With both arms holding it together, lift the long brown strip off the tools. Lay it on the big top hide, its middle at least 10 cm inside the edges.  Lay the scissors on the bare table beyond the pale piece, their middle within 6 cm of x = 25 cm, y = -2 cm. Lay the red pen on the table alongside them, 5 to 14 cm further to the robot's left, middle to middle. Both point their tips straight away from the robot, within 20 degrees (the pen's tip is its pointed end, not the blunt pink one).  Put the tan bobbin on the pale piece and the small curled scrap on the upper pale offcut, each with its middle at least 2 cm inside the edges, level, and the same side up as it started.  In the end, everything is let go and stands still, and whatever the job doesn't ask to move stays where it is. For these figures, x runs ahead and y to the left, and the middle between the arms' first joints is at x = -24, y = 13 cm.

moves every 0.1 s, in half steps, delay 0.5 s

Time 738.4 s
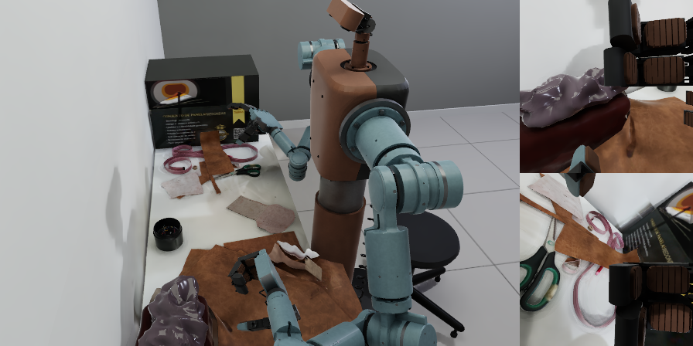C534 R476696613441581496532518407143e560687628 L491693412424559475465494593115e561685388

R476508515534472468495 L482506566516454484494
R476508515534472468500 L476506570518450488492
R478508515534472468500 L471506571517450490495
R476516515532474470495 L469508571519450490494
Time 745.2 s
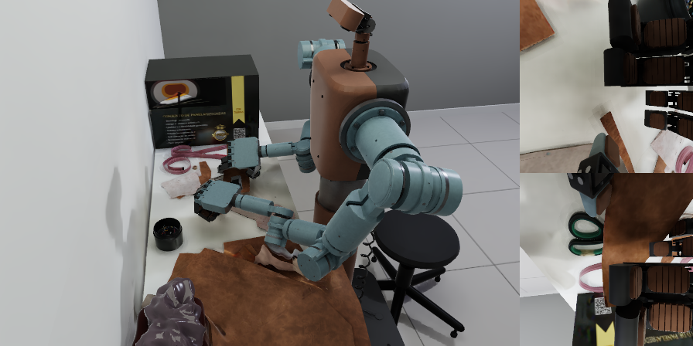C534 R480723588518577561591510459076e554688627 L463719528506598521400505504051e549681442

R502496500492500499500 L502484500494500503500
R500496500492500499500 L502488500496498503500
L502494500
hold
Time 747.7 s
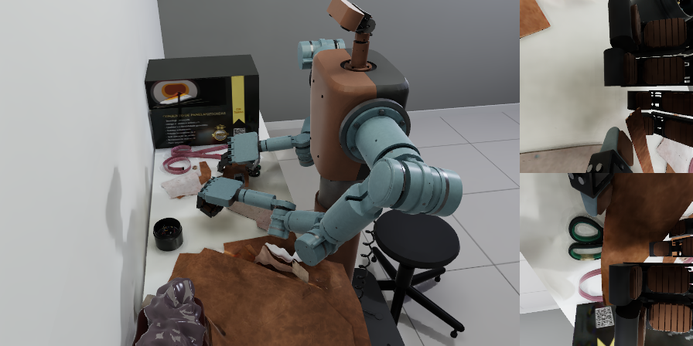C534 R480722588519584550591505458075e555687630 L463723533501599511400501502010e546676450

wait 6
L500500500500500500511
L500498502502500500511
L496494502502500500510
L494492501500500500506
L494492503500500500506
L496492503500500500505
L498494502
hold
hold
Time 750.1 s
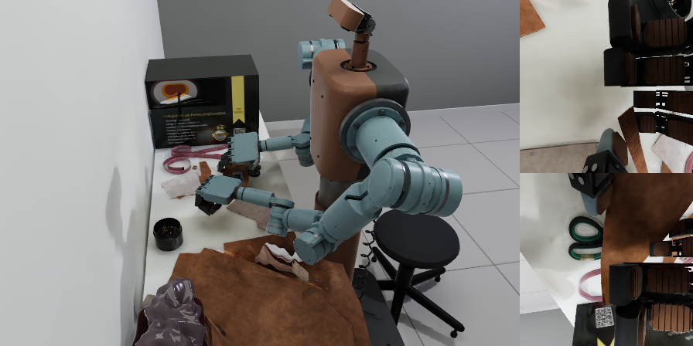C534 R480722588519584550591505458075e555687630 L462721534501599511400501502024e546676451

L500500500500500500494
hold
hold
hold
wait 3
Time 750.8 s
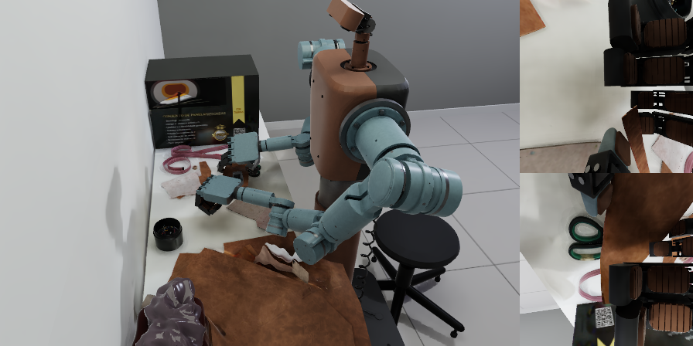C534 R480722588519584550591505458075e555687630 L462721534501599511400501502017e546676451

hold
hold
hold
hold
L500500500500500500493
L500500500500500500493
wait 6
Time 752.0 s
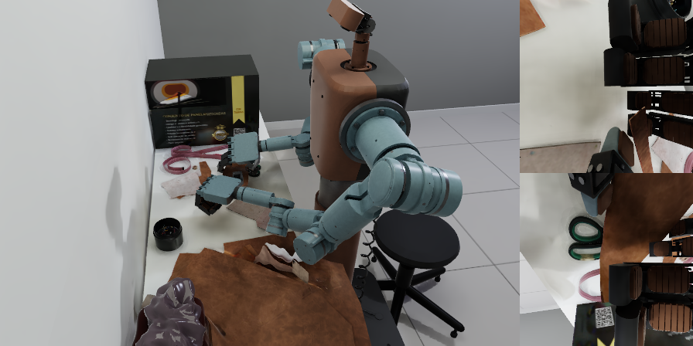C534 R480722588519584550591505458075e555687630 L462721534501599511400501502009e546676451

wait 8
L500500500500500500506
L500500500500500500506
hold
hold
hold
hold
L498496500498502500508
L498492500498502500508
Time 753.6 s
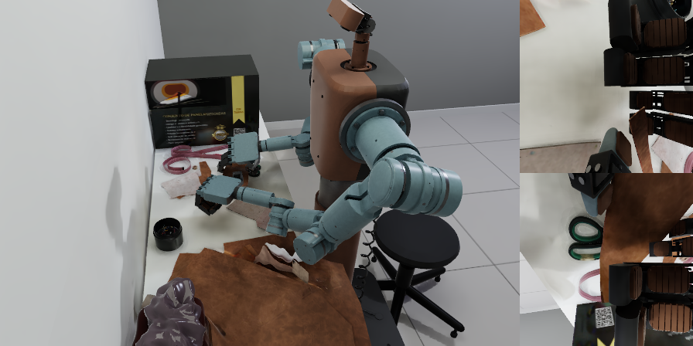C534 R480722588519584550591505458075e555687630 L462721534501599511400501502014e546676451

L496488500496502500509
L494486499494504499506
L494484501496504500506
L494488499496504500500
L498494500
hold
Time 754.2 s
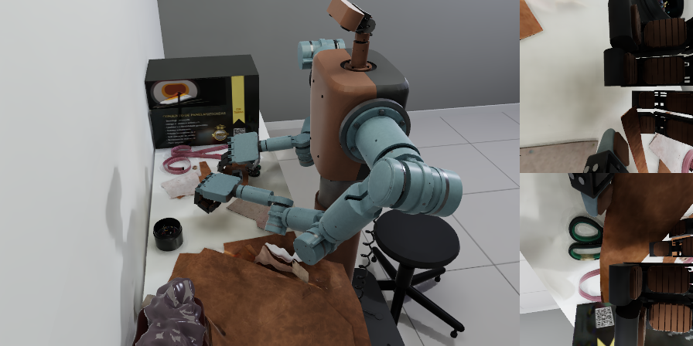C534 R480722588519584550591505458075e555687630 L461719534501600509400500504024e546676450

hold
hold
L500500500500500500506
L500500500500500500506
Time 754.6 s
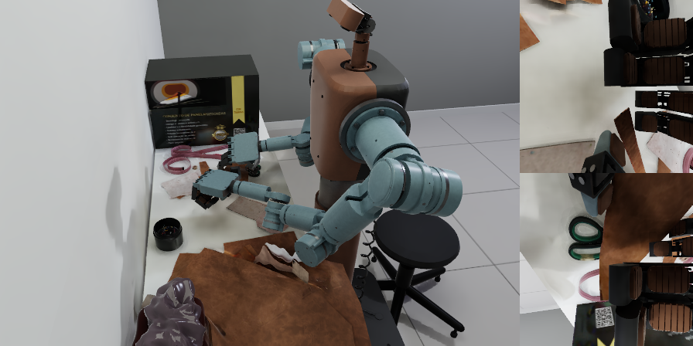C534 R480722588519584550591505458075e555687630 L460716534501600506400501506030e546676450

L502498500500500500507
L502498500500500500505
L502496500
L500494498
L500496500
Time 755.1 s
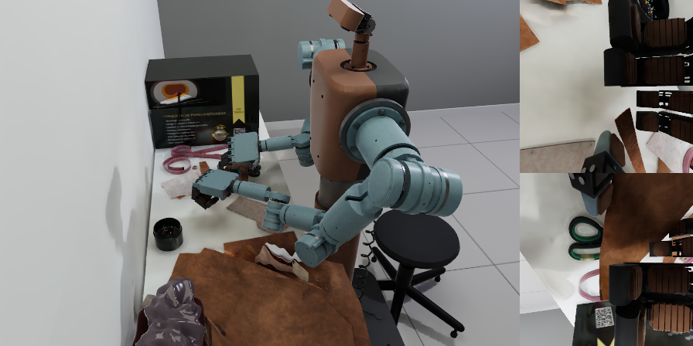C534 R480722588519584550591505458075e555687630 L460716534501600506400501506034e546676450

hold
hold
hold
L500500500500500500495
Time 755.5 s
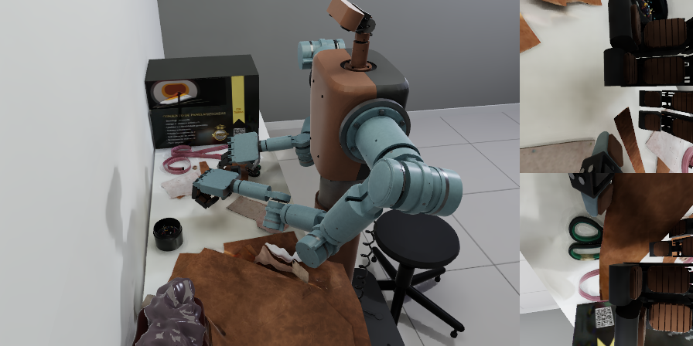C534 R480722588519584550591505458075e555687630 L460715534501600506400501506038e547676450

L500500500500500500495
L500500500500500500490
L500500500500500500493
L500502500500500500495
hold
L500502500500500500494
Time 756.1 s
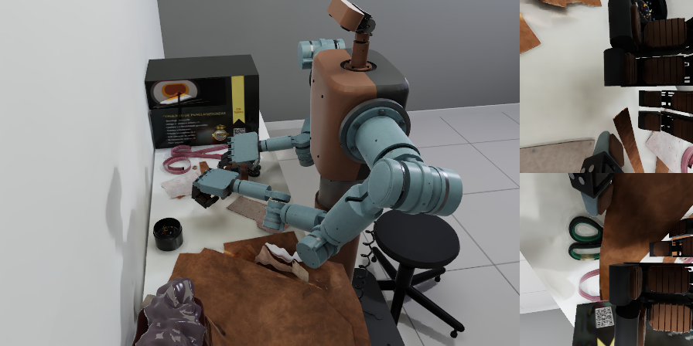C534 R480722588519584550591505458075e555687630 L460715534501600506400501506033e547677450

L500502500500500500495
hold
hold
hold
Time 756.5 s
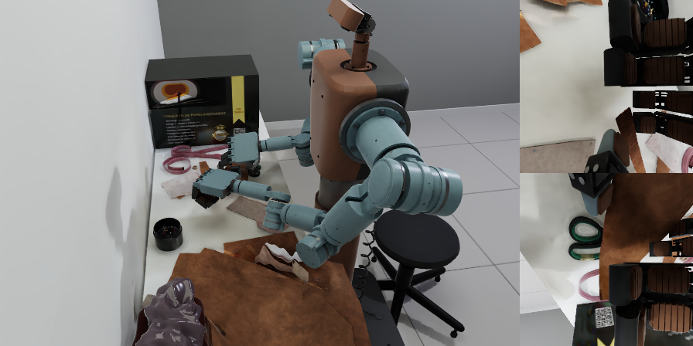C534 R480722588519584550591505458075e555687630 L460716534502600506400501506020e547677450

hold
hold
hold
hold
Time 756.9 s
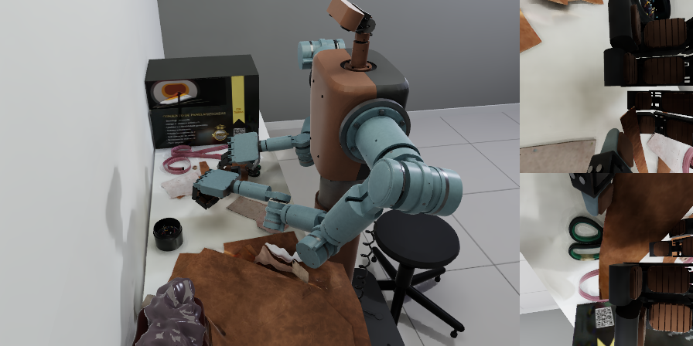C534 R480722588519584550591505458075e555687630 L461716534502600506400502506013e547677450

hold
R497482488502498500500 L502486484502496500500
R493464475504496500500 L502472470502494500500
R489452454504492500500 L506464450506492499500
R487442442504488500500 L510454437508488499500
R482452417502482500500 L522462414508482499500
R480464399502478500500 L529478393506476499500
R478478381500472502500 L539492374504472498500
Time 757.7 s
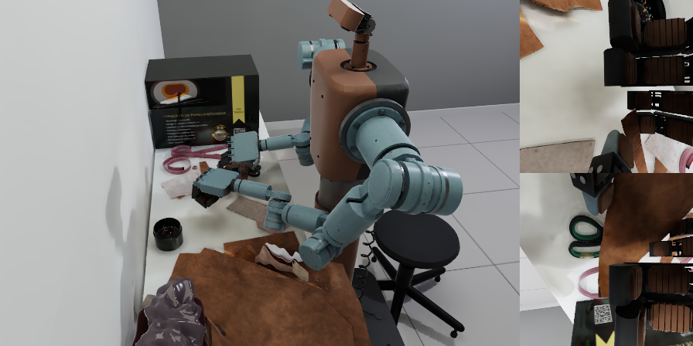C534 R479718586518583553591506460075e554688627 L460713531501600506400501505013e552679449

R476490368500468502500 L545500362502468498500
R476494364502468502500 L549504363502466498500
R476494362500468502500 L548504365502466500500
R476494364500466500500 L550506369502468500500
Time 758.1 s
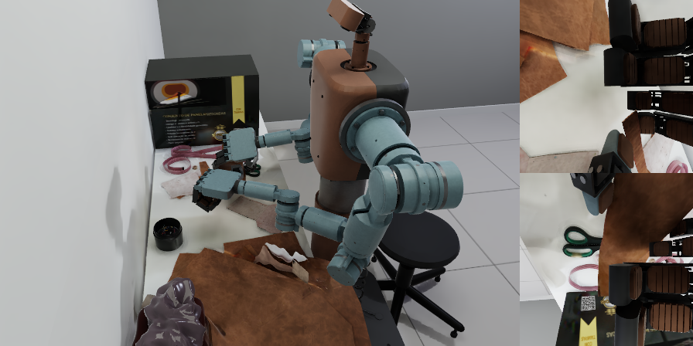C534 R476708570512581558596507472075e549689616 L464704513499599510400500492013e568684446

R476494364502466500500e439476440 L549506373502468500500
R476494362500468502500e437470440 L547504379500468500500
R474492364502468502500 L544504382500468498500
R476494368502468502500 L542504388502468498500
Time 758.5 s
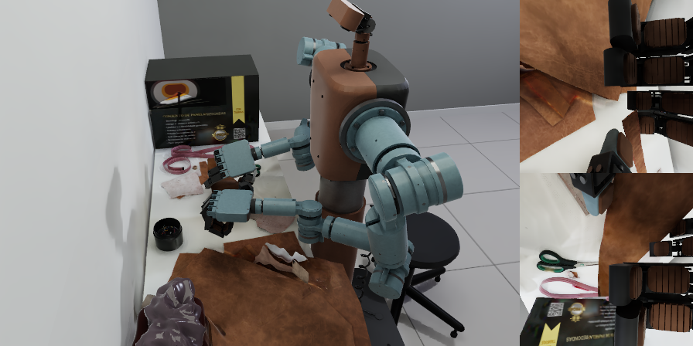C534 R471708542496580560600508496075e539688603 L473704483496599512406500467013e587685439

R476492364500466502500 L543502390500466500500
R475500376502468502500 L536512404500470500500
R473508386502472502500 L528520415502474500500
R474526414504480502500 L518532434500478502500
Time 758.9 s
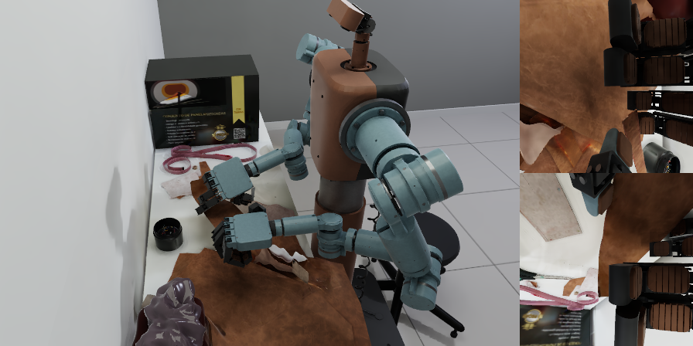C534 R465708508480580557597507524075e527681588 L484704453493599511419501442013e601683431

R476534431503484504500 L510546449500482502500
R479540455503490504500e496450447 L502552464500490500500
R481544474505494507500e515454443 L497552475500494500500
R484532484505496507500 L496542485
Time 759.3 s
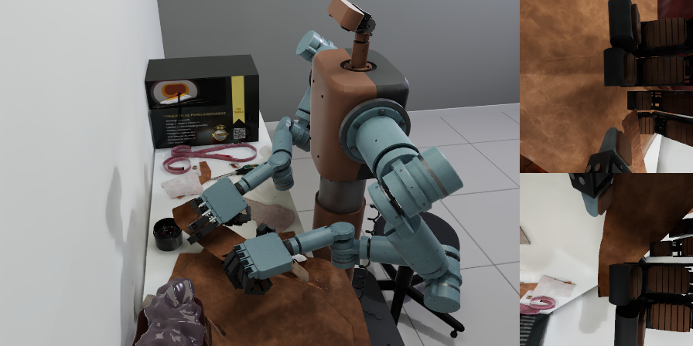C534 R460709485468580552590507544075e521672576 L490707434490599511432501427013e607682428

R487522490503496506500 L497532492
R490508497503498506500 L498516496
R494498501505498507500
hold
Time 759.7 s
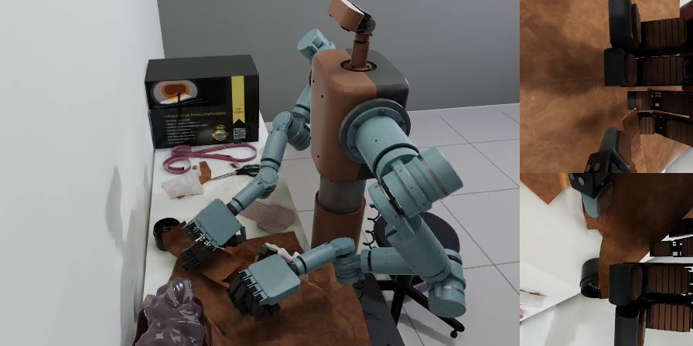C534 R458719473465580549586507551075e520662565 L492717426488599511439502421013e606682425

hold
hold
hold
R500502502 L500504502
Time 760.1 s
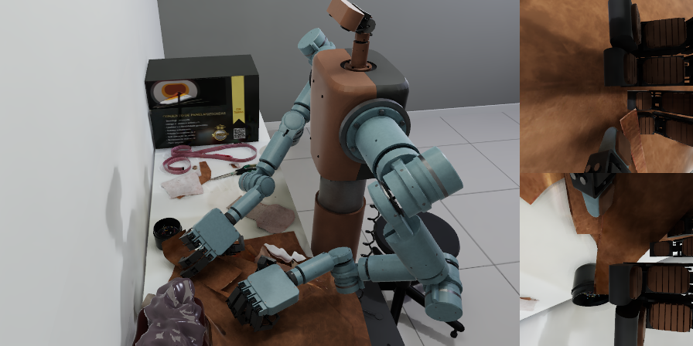C534 R456722472462578550585508552069e524659558 L491722425489599511439501421012e605683424

R500506504 L500510504
R501510506 L502514504
R501512508 L501516506
R501510506500500500513 L501514506
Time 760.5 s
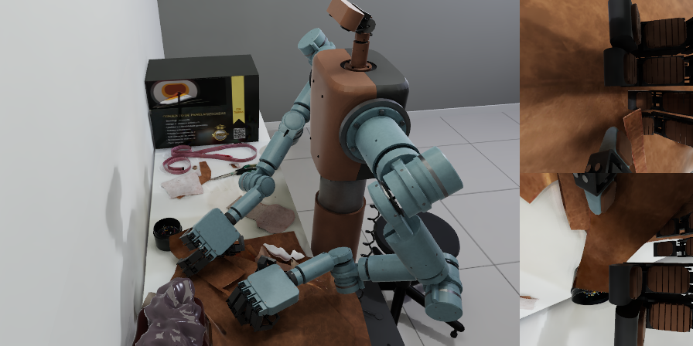C534 R456722472462578550585508553069e524659558 L491722425488599510439501421012e605683424

R502508504500500500513 L502510504
R500506502500500500524 L500504502
R500504502500500500521
R500496502502500502526e481496510
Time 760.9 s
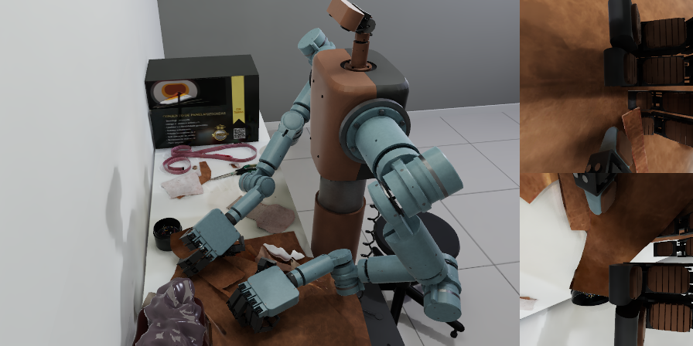C534 R456723473461578549585509553071e524659559 L491724426488599510439501420012e604684424

R502496500500500500519e481496508
R500500500498500498510
hold
hold
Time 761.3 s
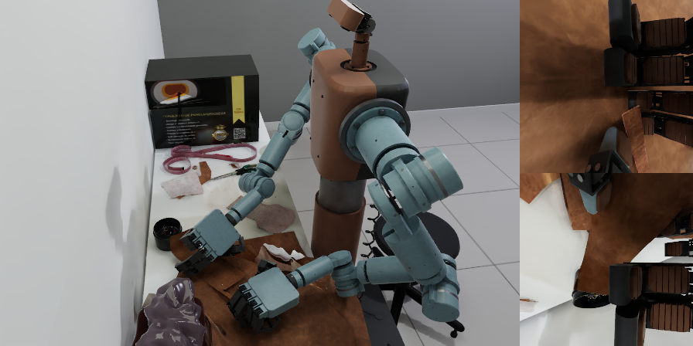C534 R456724473460577550584509553095e523660560 L491725426488599510439501420012e604684424

hold
hold
hold
hold
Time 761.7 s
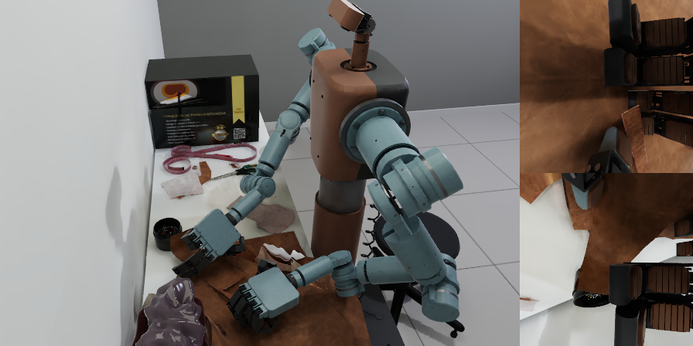C534 R456724473461578549585509553109e520660562 L491725426488599510439501420012e604684424

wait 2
R501494508
R502488516
R503476523
R503464527
R507452525 L500502500
R502438531
R504428535 L500504500
R508426537 L500506500
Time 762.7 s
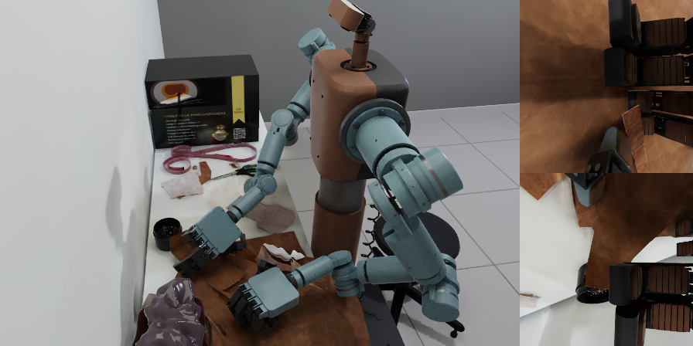C534 R457721476460577550584509554110e514661567 L491725426488599510439501420012e604684424

R503448561496500500500 L500506500500500500496
R502470583 L500506500
R502494605498500504500 L500504500
R505508613495498505500 L500504500
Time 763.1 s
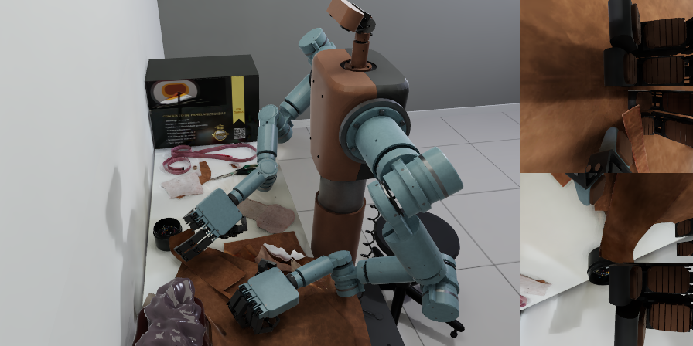C534 R458706484461577550584509553111e504662582 L491726426488599510439501420012e603684424

R502516619496498503500
R502516619496498503500
R502512603
R502512585500500502500
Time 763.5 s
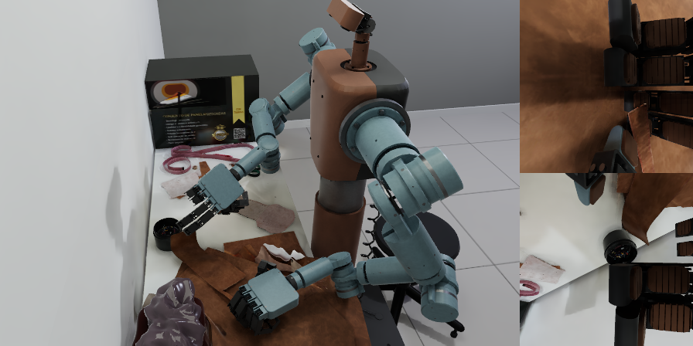C534 R459700503459578547584512553111e499664600 L491727426488599510440501420004e603684424

R499506544
R498504514
hold
hold
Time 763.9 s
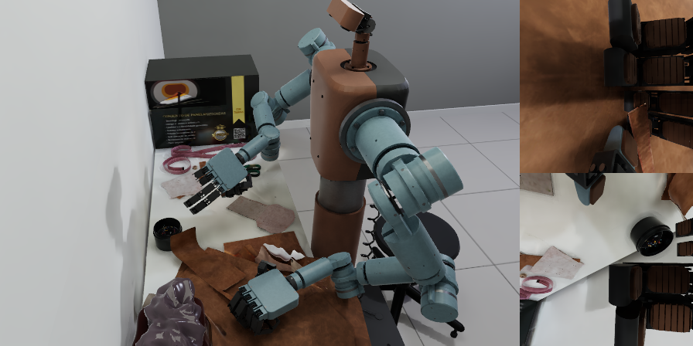C534 R459702523456578545583515554111e500667620 L491727426488599510440501420005e603684424

hold
R525502527500508498500 L501500488500502500500
R552504555500514498500 L503498476500504500500
R577512580503520494500 L504498464500508500500
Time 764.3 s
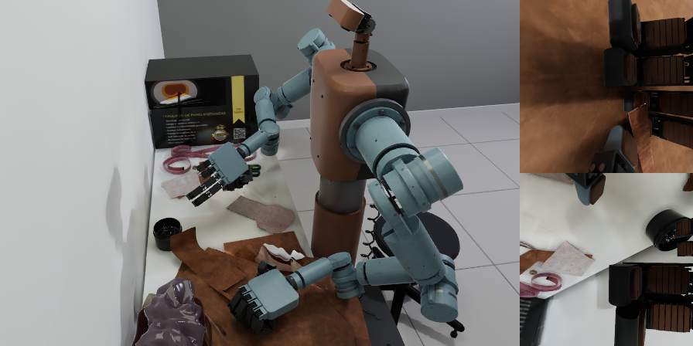C534 R459703529456578545583516554111e503669629 L491727426488599510440501420005e603684423

R591514596503524494500 L505498458500510500500
R583516601501516494500 L505498456498508500500
R574520608503510494500 L505500454500508500500
R548524617502500498500 L507500457500508500500
R531526625500488500500 L507502457498508500500
R516526635504484502494 L507502463498508500500
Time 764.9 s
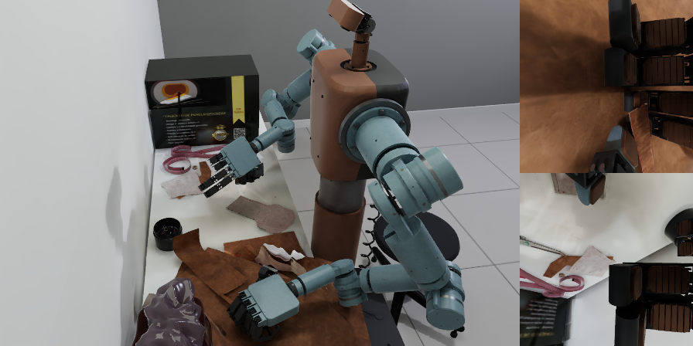C534 R476704547465579551590514540111e514672639 L492726419489599511435501424005e605683414

R516528637504482502494 L506502468498508500500
R514528639505482505494 L502502484
R512528636505484505500 L500500496
R509534610505486505500
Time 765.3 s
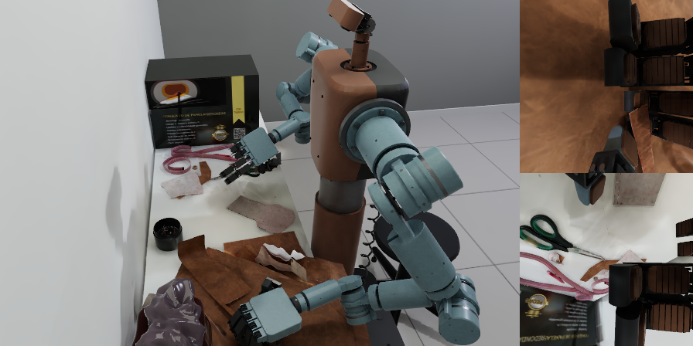C534 R485707568466580549590513542111e526664657 L493726410489599512431501428005e607681404

R507540579503490504500
R503542543502494502500
R500540516
R500522502
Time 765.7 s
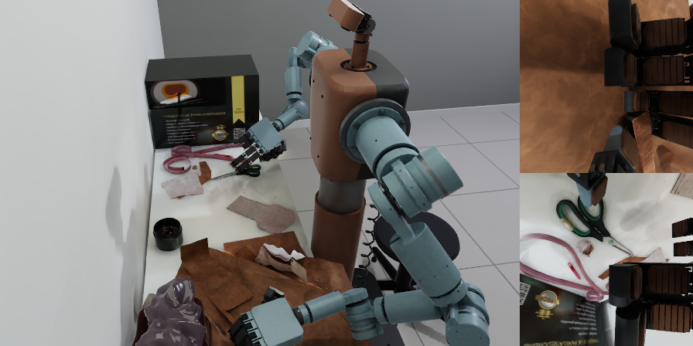C534 R490714595459581543583513554102e535642676 L493727406489599511429500430005e607679398

R502506500
hold
hold
hold
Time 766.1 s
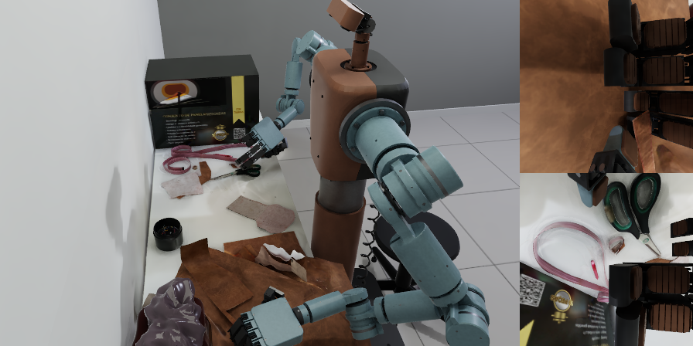C534 R491722606455579543580514558102e537636679 L493726406489599511429500430005e607679398

R500512500500498502500 L500504500
R500526500 L500508500
R502528498 L500508500
R502524498500498500500 L500508500
R502520500500498500492 L500508500500500500509
R502514502502500500492 L500504500500500500509
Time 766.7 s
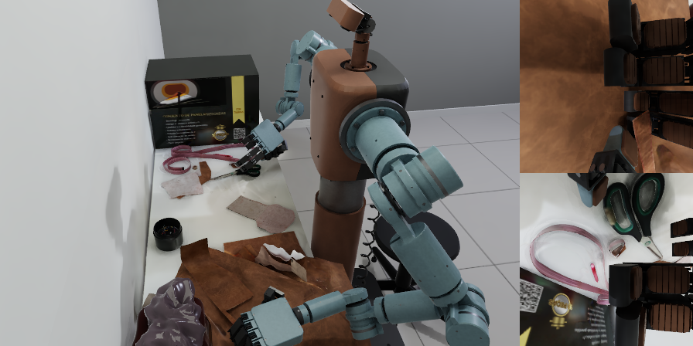C534 R491723606455578542580515558102e536638678 L494727406489599511429500430005e607679398

R502512502500500500491 L500500500500500498521
R504510502500500500493 L500498500500500498520
R504508502502500500490 L500498500500500500530
R504508502500500498492 L500498500500500500524
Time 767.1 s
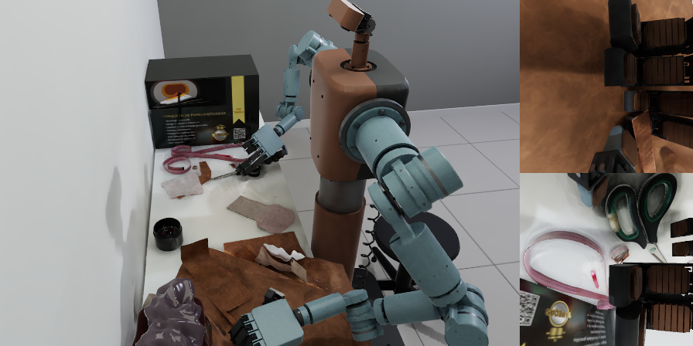C534 R491729606454578542579515559095e534642676 L493728406489599512429500430006e607680398

R502508502500500498490 L500498500500500500534
R506506503500500498494 L500498500500500500531
R504500502500500500493 L502498500500500500540
R506502503500500498494 L502498498500500500540
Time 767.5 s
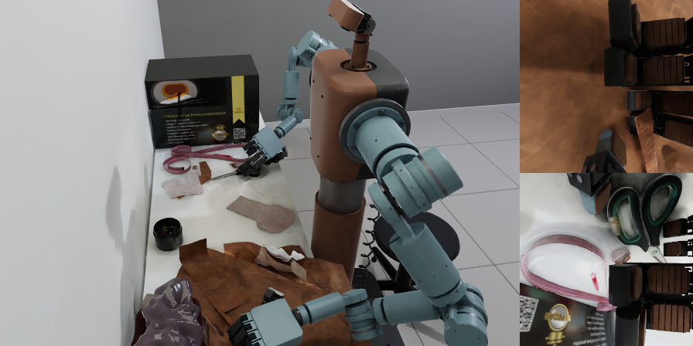C534 R491730606453578542579516559082e533643675 L493728407489599512428501430021e607680398

R504492500 L500500498500500500540
R502488500 L500500500500500500540
R500478502 L500500500500500500540
R500470500 L500500500500500500540
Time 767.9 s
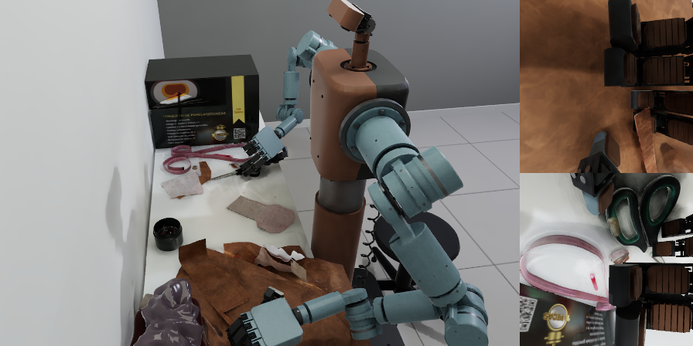C534 R491730606453578541579516559070e533643676 L493727407489599512429500430034e607680398

R500462502 L500502500500500498540
R500456502 L500502500500500498540
R498472502 L500500500500500500540
R498492502 L500500500500500500540
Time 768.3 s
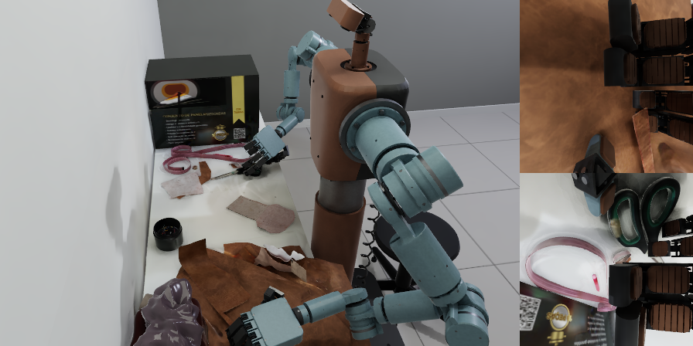C534 R493728607454579542579514560067e535641677 L493726406488599512429500430040e607680398

L502502500500500500539
L502502500500500500539
L500502500498500500538
L500502500500500500538
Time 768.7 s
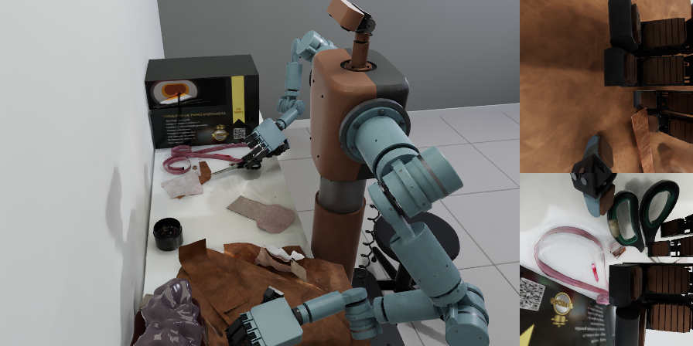C534 R493721607454579542579514560067e537636679 L493726406489599512429501430043e607680398

L500500500500500500538
L500500500500500500538
R488496478 L500496500
R477492459 L502492500
